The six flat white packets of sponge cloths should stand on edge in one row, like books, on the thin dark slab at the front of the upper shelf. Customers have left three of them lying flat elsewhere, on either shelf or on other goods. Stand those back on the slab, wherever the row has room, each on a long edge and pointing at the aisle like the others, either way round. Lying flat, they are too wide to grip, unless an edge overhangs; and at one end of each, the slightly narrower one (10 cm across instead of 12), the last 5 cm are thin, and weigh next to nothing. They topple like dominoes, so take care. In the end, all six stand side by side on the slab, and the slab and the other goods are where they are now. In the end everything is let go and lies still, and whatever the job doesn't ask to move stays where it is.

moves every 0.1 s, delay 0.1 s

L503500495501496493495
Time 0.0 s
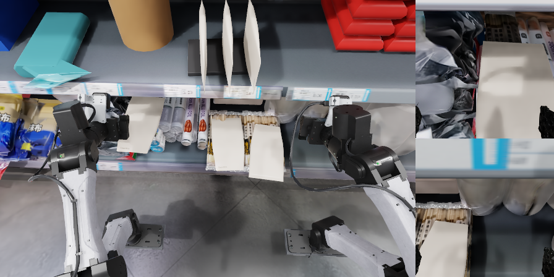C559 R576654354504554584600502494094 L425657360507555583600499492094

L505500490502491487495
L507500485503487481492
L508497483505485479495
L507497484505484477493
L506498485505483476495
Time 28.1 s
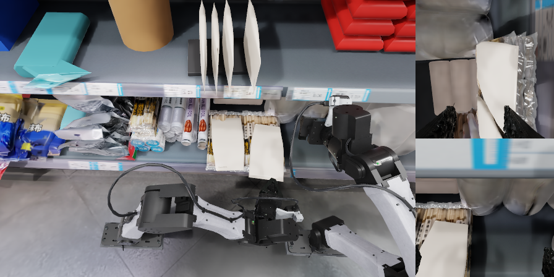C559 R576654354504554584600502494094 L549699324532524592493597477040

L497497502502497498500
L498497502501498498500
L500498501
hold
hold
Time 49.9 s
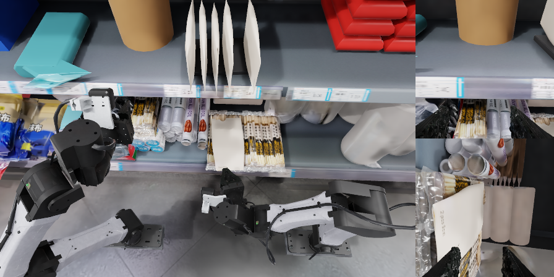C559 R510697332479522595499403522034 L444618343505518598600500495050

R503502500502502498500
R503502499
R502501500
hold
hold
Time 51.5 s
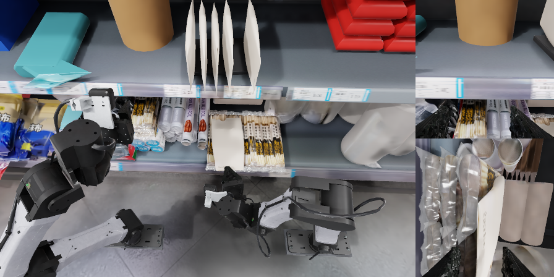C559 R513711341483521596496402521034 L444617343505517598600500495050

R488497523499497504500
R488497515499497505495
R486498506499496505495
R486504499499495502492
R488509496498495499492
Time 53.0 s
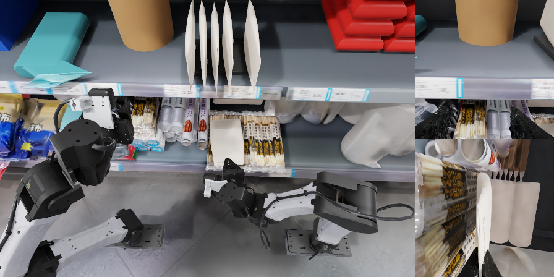C559 R512699344482521596496402521002 L444617343505517598600500495050

R497488500
R496488501500500504500
R496486501500500505506
R495486501500500505500
R495487501500500505500
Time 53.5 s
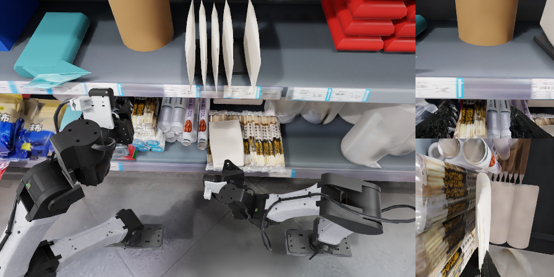C559 R512698343482522596494402521002 L444617343505517598600500495050

R496489501500500505500
R498496500
hold
hold
hold
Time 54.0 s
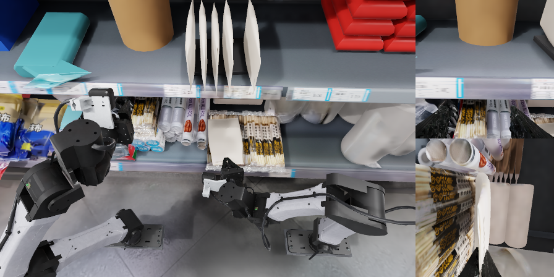C559 R511695344481521596498402521002 L444617343505517598600500495050

hold
R509488486500498506500
R520475473500497512500
R520463461501494518500
R519463458501494519500
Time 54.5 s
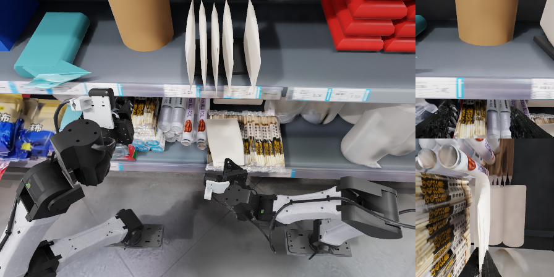C559 R512687338475518595508402520002 L444617343505517598600500495050

R511467459500493517500
R507469460499492516500
R506468461498492515500
R505465461498491515500
R505460462497491515500
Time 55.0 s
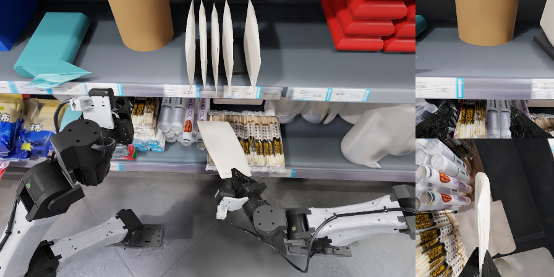C559 R514668320457507590534409523002 L444617343505517598600500495050

R506454463496490517500
R509450466495490517500
R511450468495489516500
R512448472495489514500
R513446474495489513500
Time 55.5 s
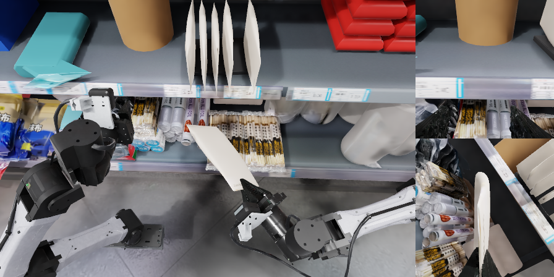C559 R516646304441498581553423537002 L444617343505517598600500495050

R512442479495489512500
R512441482496490510500
R506442483499490507500
R500444482501490505500
R497444484504490504500
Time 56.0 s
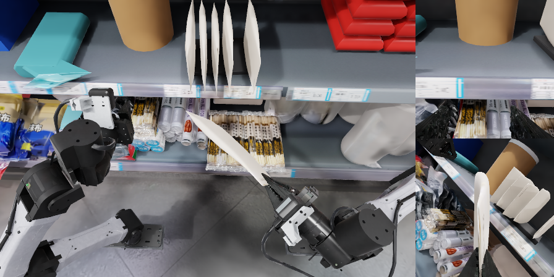C559 R524618297432490573564444552002 L444617343505517598600500495050

R495442484505491504500
R492443487506492503500
R490443489507493503500
R489444495507495504500
R487446500506496505500
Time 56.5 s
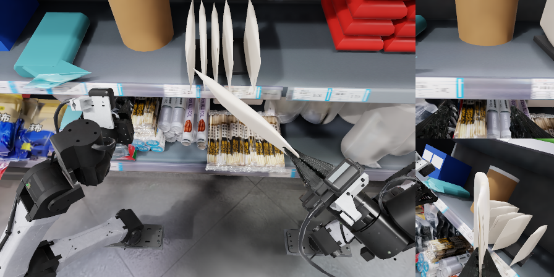C559 R529591298431483571570460559002 L444617343505517598600500495050

R483460510505501504500
R479473516503504503500
R475486516502504501500
R470497519501505499500
R468504523500506498500
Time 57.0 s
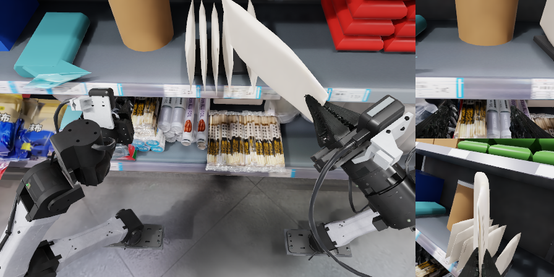C559 R534573309445477580583474549002 L444617343505517598600500495050

R467509524499506497500
R466510527498505498500
R466509531497506500500
R467509531497505500500
R465510532498505501500
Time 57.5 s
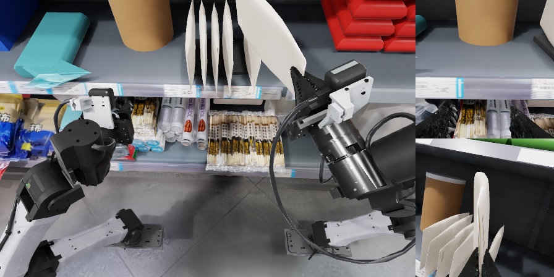C559 R530573324464480591592480533002 L444617343505517598600500495050

R467510535498505502500
R469508532498504502500
R468507534498503502500
R468507537499503503500
R471508532499502501500
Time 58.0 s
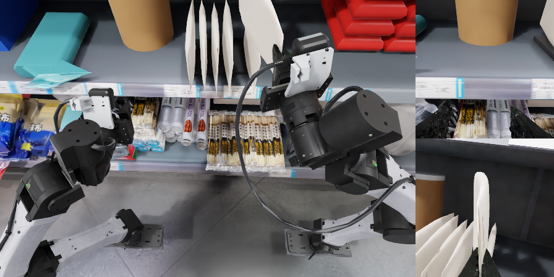C559 R526574338480482596598488518002 L444617343505517598600500495050

R470509531500502501500
R470508528500501502500
R473506528501501502500
R475505526501500502500
R478504523501500502500
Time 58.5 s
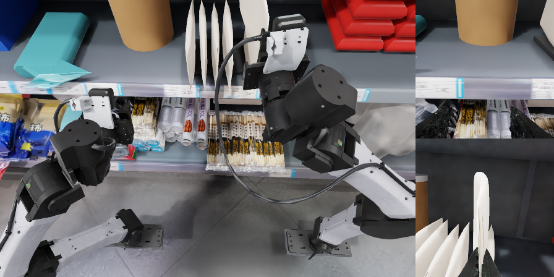C559 R522576349491484598599494509002 L444617343505517598600500495050

R480502520502499502500
R481504517501499501500
R480505516
R480505516501499500500
R480506516
